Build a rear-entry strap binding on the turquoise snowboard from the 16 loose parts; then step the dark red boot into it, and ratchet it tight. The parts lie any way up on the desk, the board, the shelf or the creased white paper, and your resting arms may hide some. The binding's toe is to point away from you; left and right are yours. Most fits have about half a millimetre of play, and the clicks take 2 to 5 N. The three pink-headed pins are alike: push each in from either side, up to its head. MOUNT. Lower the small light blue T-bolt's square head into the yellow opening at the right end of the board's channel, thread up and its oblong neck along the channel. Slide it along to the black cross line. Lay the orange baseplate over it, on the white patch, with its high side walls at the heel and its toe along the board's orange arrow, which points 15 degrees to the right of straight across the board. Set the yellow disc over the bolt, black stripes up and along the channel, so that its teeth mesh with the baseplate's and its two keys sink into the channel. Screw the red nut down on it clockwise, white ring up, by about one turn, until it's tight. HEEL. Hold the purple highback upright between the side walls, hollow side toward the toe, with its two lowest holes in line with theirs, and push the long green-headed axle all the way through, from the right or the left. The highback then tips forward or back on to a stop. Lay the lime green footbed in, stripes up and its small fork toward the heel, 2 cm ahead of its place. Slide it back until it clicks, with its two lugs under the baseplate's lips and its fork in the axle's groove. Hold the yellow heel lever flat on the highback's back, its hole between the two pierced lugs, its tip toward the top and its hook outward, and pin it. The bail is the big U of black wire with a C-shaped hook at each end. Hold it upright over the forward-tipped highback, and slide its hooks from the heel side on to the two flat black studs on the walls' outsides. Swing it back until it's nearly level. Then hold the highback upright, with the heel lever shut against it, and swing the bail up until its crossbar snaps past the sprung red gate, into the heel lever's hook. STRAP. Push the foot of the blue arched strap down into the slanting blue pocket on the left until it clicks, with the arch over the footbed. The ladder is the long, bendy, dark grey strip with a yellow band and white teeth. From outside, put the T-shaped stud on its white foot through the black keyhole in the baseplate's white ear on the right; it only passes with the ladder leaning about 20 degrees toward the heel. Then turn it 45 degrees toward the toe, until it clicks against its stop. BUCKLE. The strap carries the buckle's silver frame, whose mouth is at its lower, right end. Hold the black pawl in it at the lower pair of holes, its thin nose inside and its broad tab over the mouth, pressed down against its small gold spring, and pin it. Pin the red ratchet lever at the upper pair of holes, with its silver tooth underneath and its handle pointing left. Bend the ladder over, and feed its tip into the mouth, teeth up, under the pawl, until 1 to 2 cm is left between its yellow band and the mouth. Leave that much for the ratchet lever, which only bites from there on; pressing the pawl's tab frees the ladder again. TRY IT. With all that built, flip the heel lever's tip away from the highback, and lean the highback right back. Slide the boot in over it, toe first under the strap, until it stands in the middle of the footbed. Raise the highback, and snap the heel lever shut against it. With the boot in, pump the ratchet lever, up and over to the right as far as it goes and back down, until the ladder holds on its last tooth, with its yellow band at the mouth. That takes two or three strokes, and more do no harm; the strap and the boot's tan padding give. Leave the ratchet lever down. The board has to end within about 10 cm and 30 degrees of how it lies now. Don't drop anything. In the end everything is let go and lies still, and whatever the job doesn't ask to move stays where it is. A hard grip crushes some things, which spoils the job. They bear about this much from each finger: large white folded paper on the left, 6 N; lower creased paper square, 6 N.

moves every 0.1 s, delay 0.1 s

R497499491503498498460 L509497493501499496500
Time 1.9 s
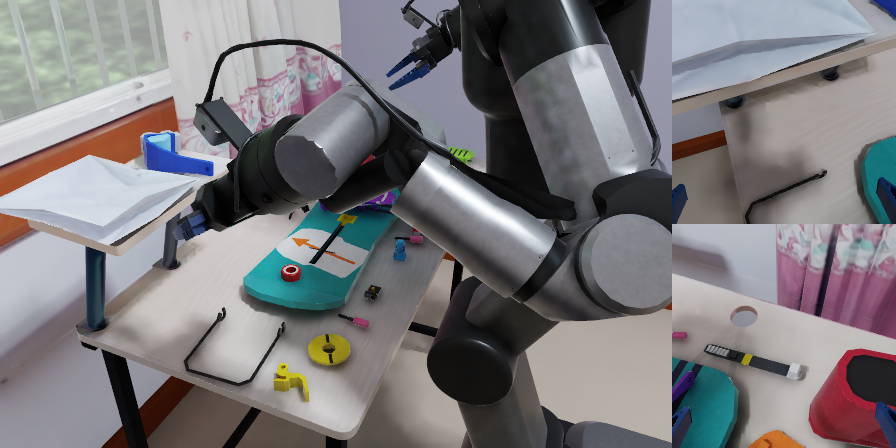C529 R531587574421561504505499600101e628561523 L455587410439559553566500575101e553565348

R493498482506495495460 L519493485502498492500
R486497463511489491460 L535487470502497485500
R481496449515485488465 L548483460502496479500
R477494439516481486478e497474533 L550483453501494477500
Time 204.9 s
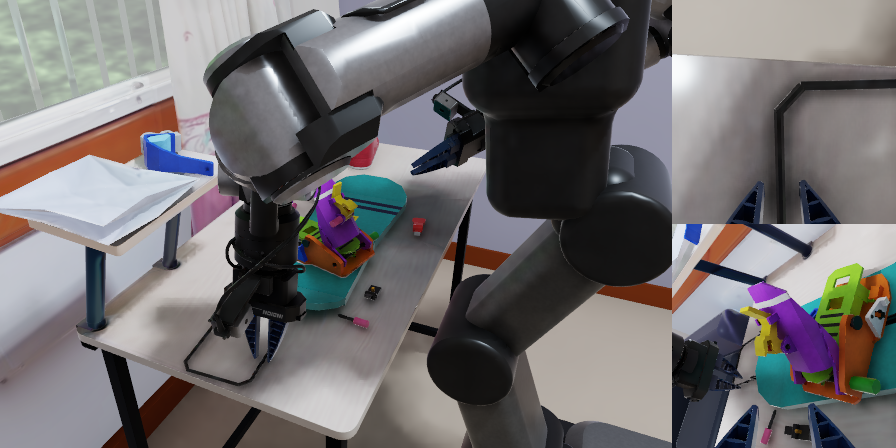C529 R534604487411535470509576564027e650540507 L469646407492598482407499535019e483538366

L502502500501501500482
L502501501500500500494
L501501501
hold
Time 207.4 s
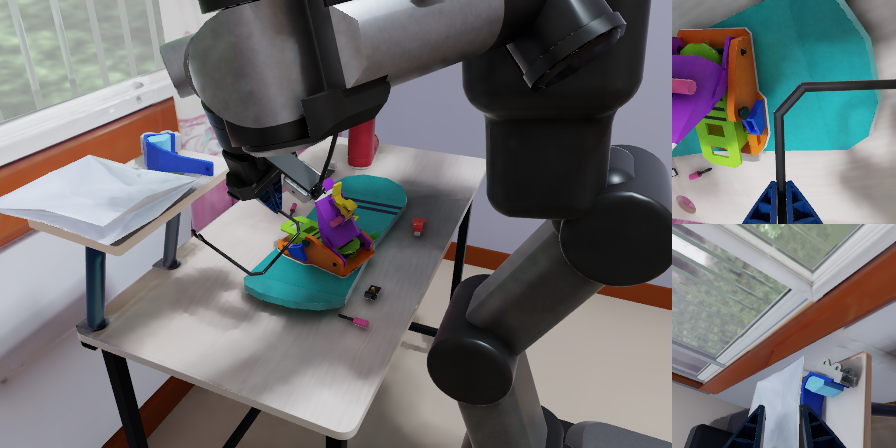C529 R470544504405520475503583556020e590523560 L474602445519592535440539430005e483523359

R506518476511490450500e435432485 L501461545509467474497e497513509
R526525470513486440500e425441475 L503462544508469471497
R555518463514481432500e421445466 L502461544507471470497
R580507457514475426500e416449456 L502460544507473469497
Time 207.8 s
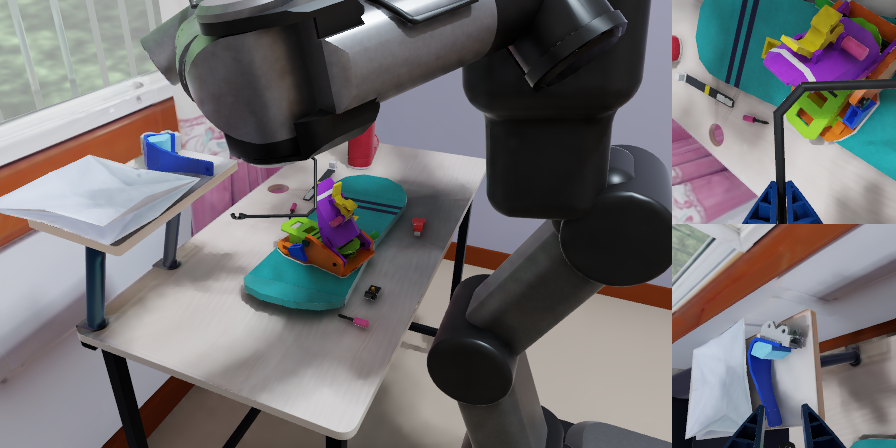C529 R467551502424560476536569563020e571507558 L476585466531574560508561421005e481528364

R587491455511473435500e427456456 L501462543506476468497
R584478457508474446500e441463459 L501464540505479468497
R555474471504482468500e464475471 L501473530504485476497
R511484490501494493500 L501482520503491485497e499510510
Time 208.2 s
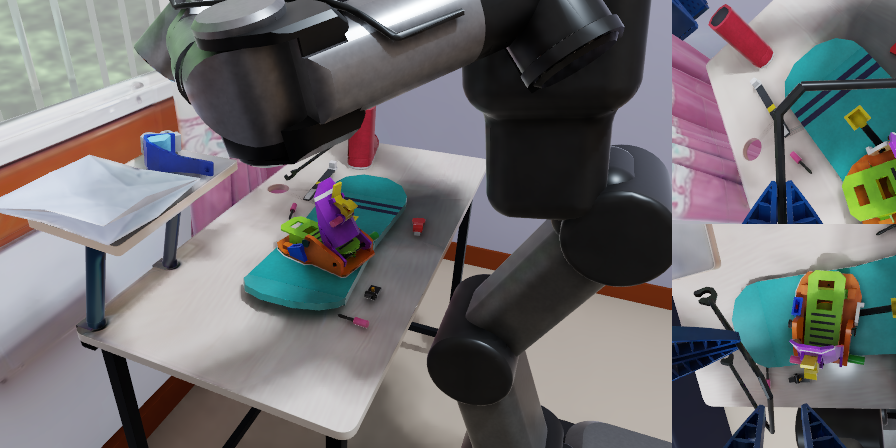C529 R489554493481595474555532577020e552497549 L477571481537555575556551435005e479530370

L500491510501496493497e500508506
L500496503
hold
hold
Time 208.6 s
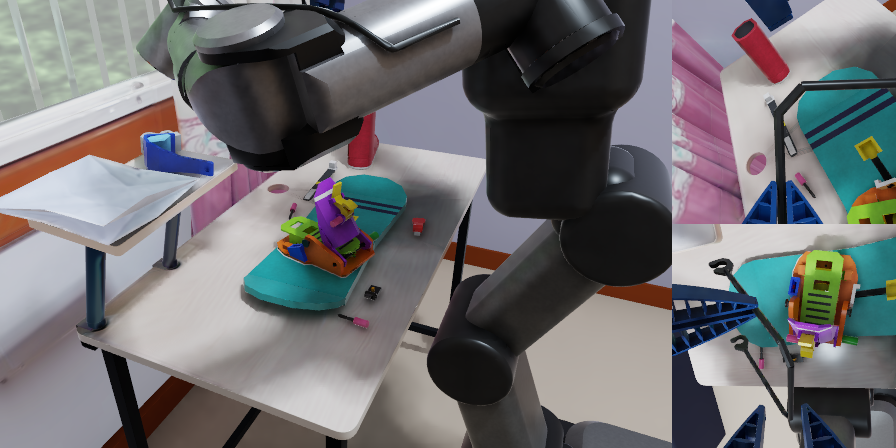C529 R492550490488596474552529580020e549494546 L477567486537549579567544441005e479533372

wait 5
R500510499
R499519497
R500527496
R499528495
R500521496
